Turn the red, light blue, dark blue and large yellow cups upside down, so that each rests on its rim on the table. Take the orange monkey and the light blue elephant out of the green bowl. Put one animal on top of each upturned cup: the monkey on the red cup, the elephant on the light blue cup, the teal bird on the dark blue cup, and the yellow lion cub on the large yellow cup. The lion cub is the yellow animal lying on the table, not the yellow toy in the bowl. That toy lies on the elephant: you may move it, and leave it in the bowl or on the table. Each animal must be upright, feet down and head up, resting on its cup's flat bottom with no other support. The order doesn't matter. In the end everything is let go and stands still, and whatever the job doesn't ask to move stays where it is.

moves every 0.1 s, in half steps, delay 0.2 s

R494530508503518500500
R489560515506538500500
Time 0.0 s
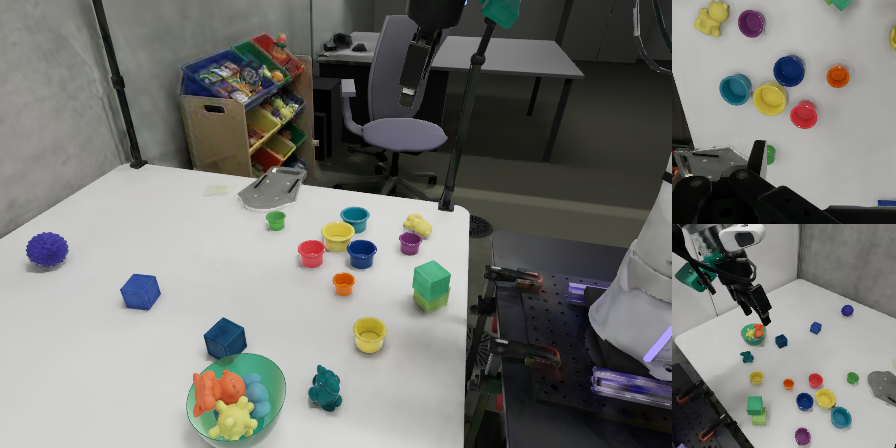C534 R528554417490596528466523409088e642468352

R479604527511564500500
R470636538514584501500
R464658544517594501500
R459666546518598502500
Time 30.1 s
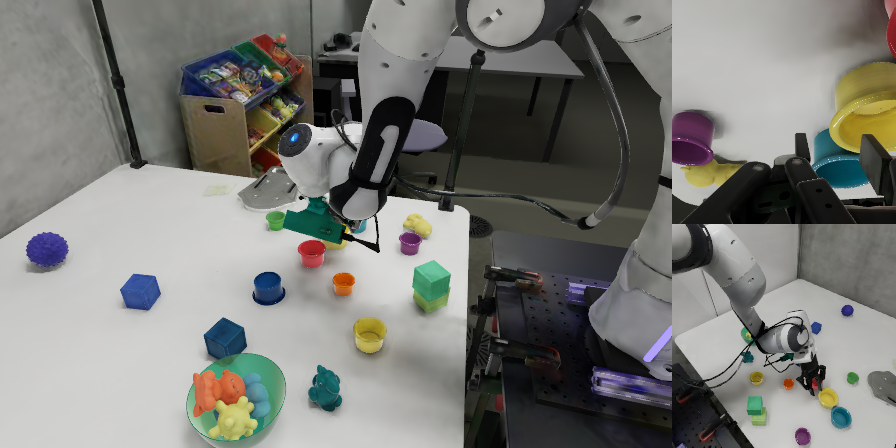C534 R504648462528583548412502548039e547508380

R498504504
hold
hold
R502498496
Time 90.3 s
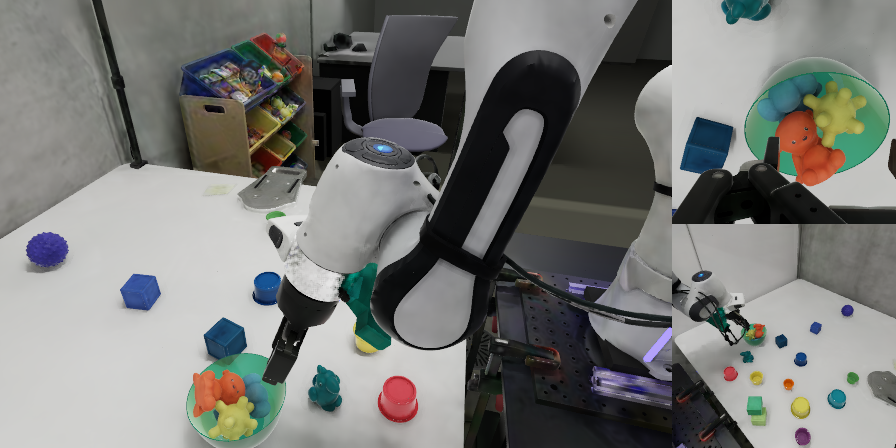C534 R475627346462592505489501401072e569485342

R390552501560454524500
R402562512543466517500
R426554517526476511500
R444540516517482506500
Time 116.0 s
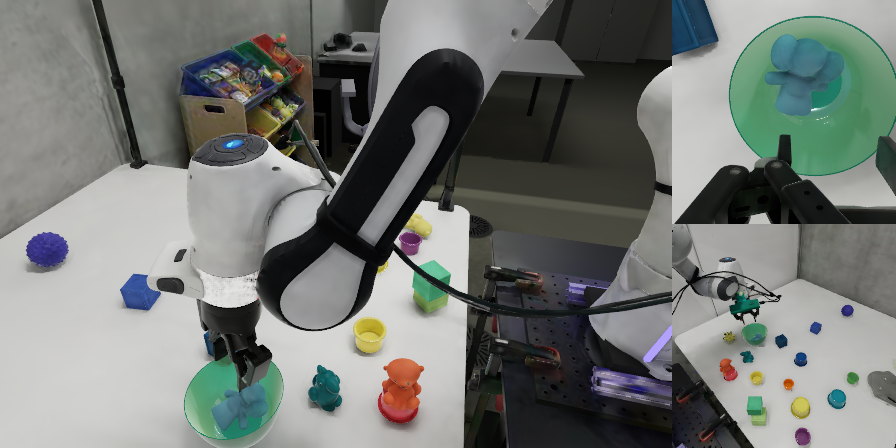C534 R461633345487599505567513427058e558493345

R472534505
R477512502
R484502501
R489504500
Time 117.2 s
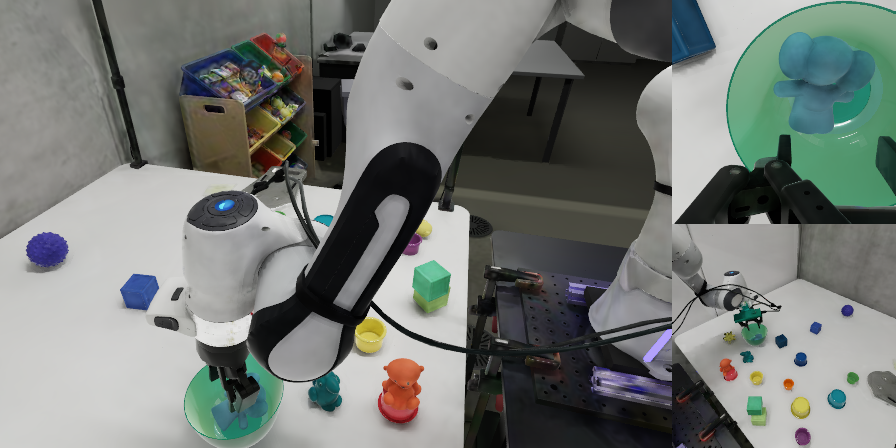C534 R457645346485599509562516424058e551504341

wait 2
R496518501
R491540502501500501500
R487562504503502503500
R483578505
R480582505503504503489
R479578503503504503489
R479562503500504503490
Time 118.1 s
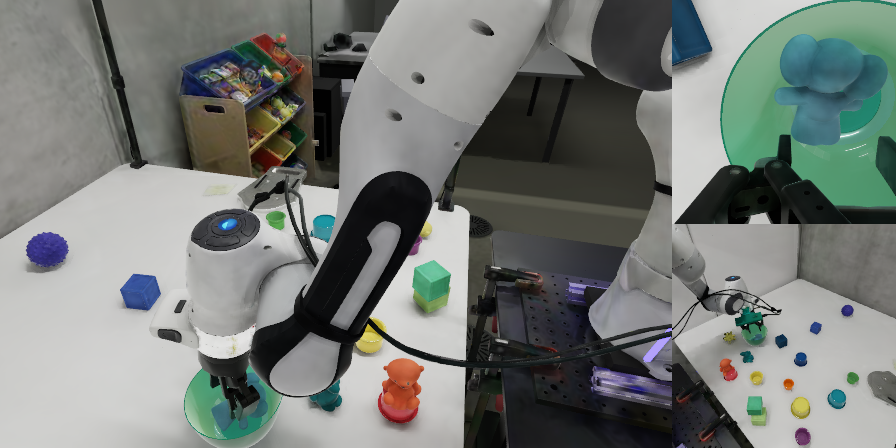C534 R456654348484598510562518424057e548510340

R482546501
R483532502
R484526501
R487518501
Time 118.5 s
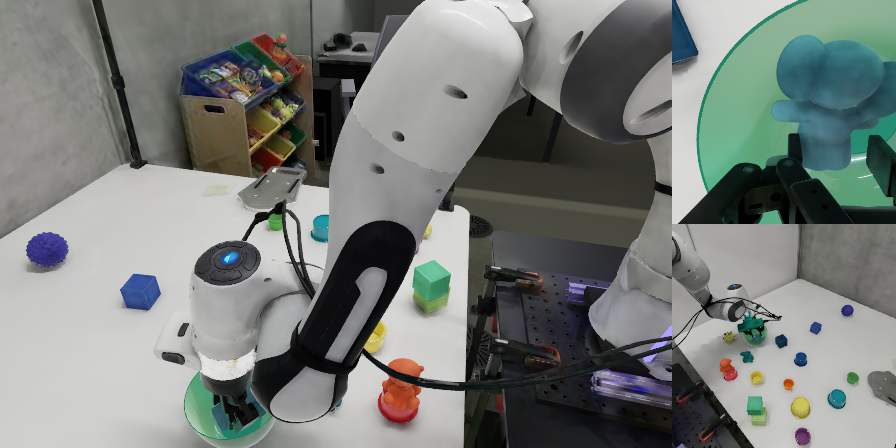C534 R454661348484598511562519424047e545516339

R492512500
R494508500
R496506498
R496504498
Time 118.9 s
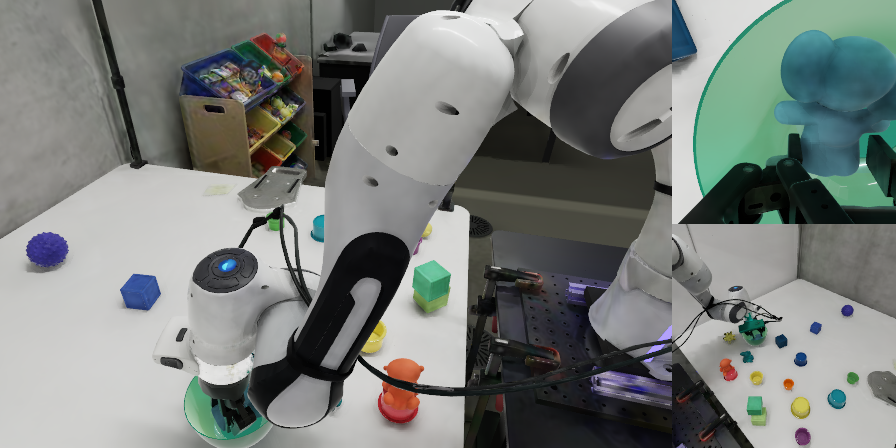C534 R453663348483598512562520424047e545519339

R496504498
R497504497497504500460
R500504497497502500460
R500504497500502500460
R501502499500500500462
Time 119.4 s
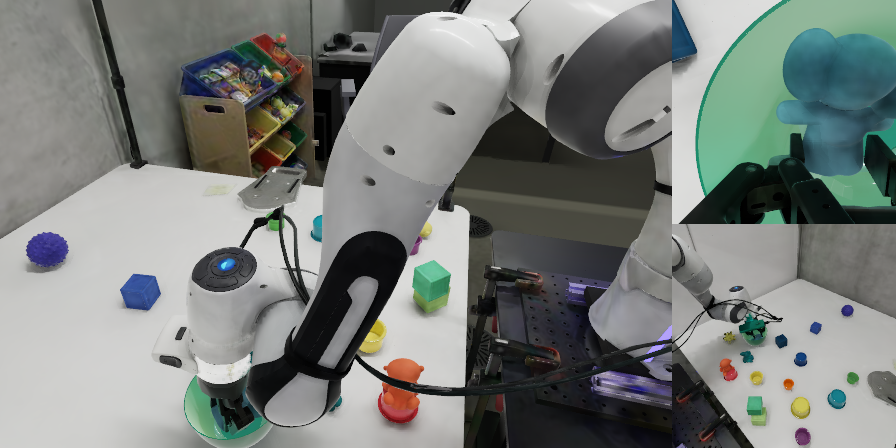C534 R453664349483598511561519423042e544519340

R503502497500500500462
R503502497500500500462
hold
hold
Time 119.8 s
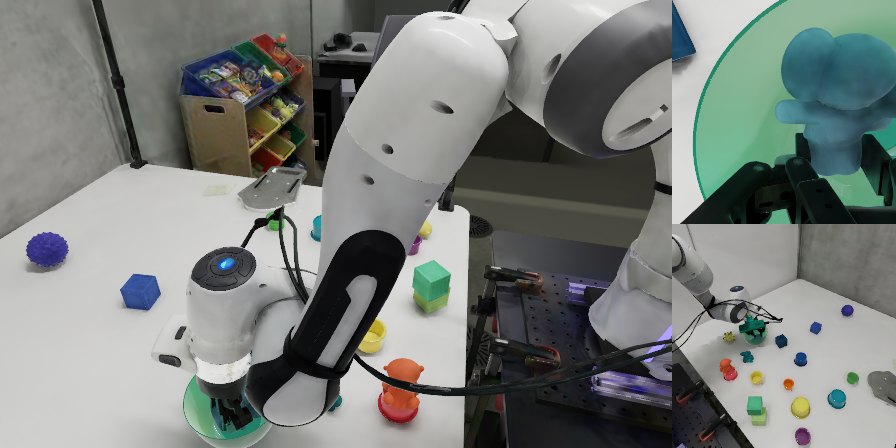C534 R452664348483598510560519422038e544519340

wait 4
R502484493
R498464486
R498434483
R498404483
R503368494500504497490
R514344512500508497490
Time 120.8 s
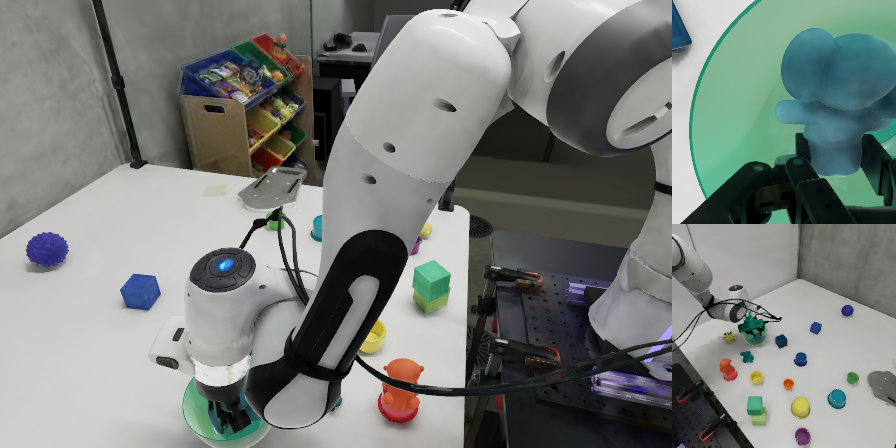C534 R451662346482598510560519422038e545518340

R531342548489532500490
R546350580479554503490e563366559
R561366604467574506490e566370578
R568376617461584508490
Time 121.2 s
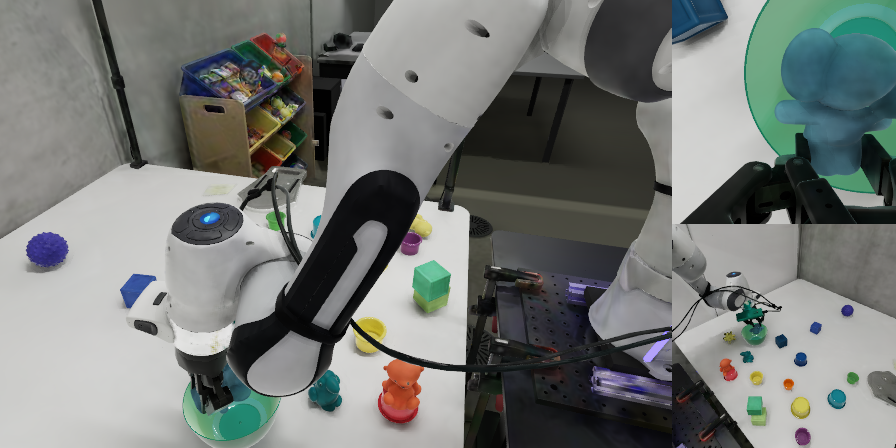C534 R448645347479597509553519417038e549507342

R568386614460586510490
R566394610459586511490
R566408610457588510490
R566420616457588507490
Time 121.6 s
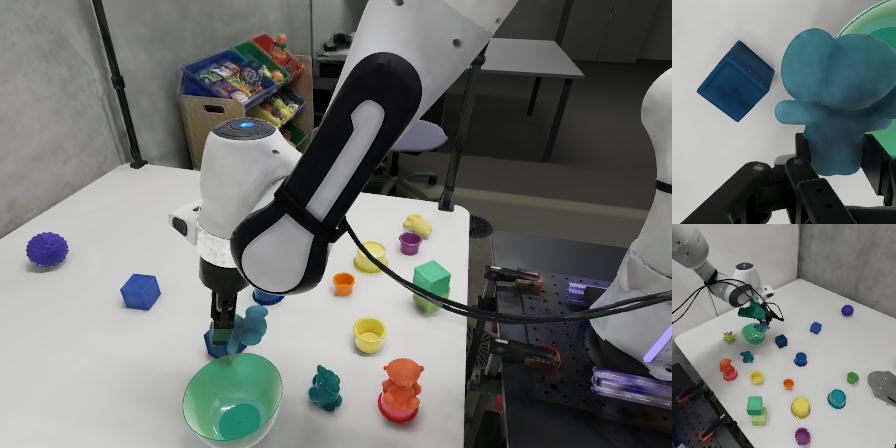C534 R453630366477597502514505401038e555494353

R568440630457590504490
R568454639457590501490
R569468643453590500490
R567474643452588498490e538474579
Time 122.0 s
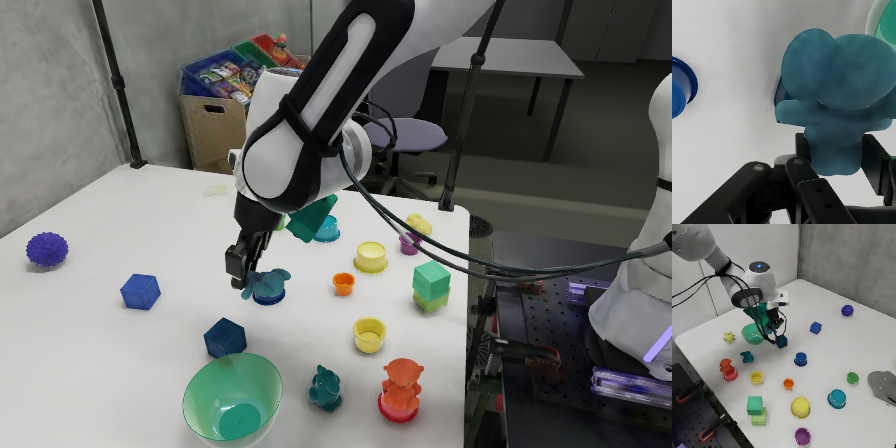C534 R461621390471596495463484409038e562486365

R561476637448586499490
R556476631445584502490
R546474624440580503490
R533470619439578507490
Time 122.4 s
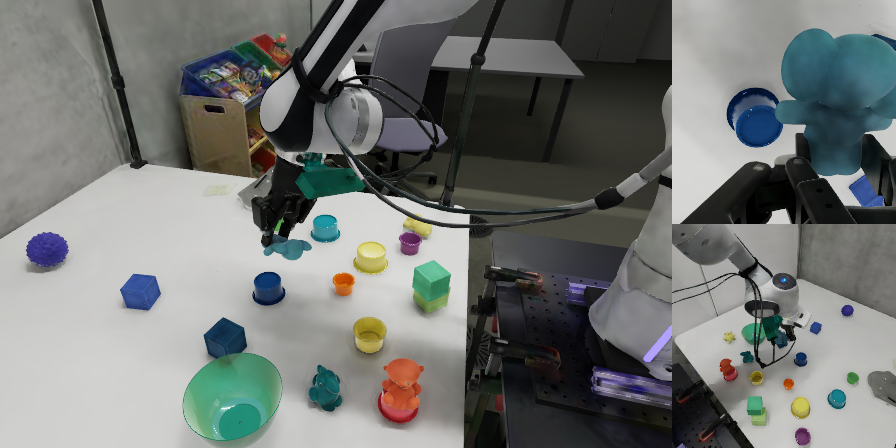C534 R470621413469594490430470436038e565484375

R525472618436578510490
R522476621436578510490
R520488625433576510490
R518498628433574510490
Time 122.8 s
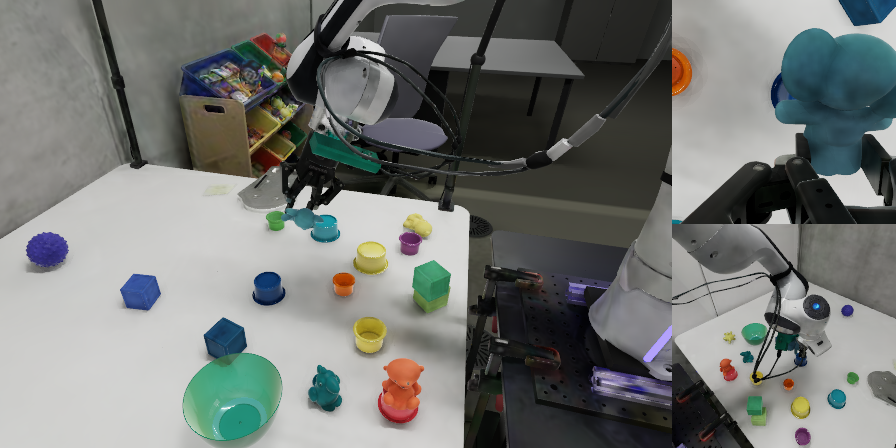C534 R479619436459588476412455487038e568486389

R513514626430570510490
R511526626427566510490
R506544622423562508490
R504558622419558510490
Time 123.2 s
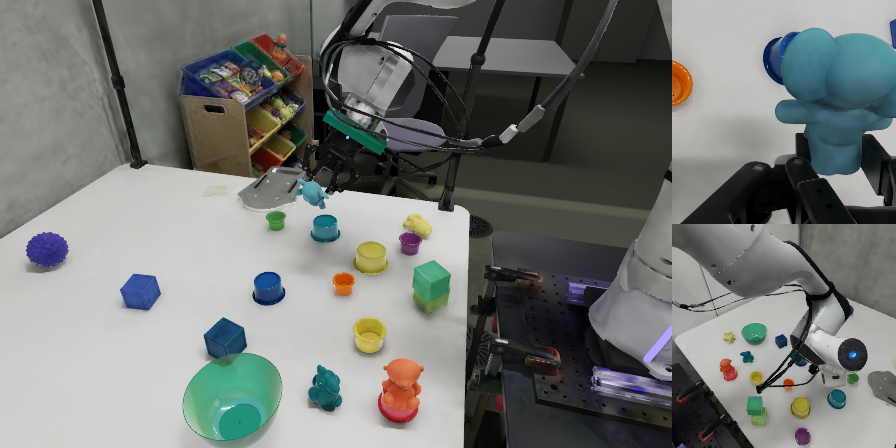C534 R485621452447579468416456530038e570491401

R501570622416554509490
R498576622415552511490
R491580609426544511490
R486580594436536513490
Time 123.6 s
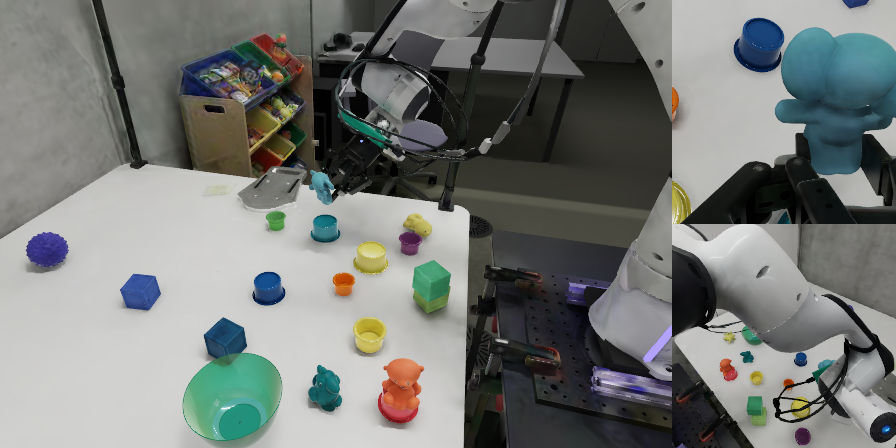C534 R491631470434563458432475569038e571507418

R475568564459524511490
R467556541474512510490
R461524523487504509490e506574519
R461496514494500508490
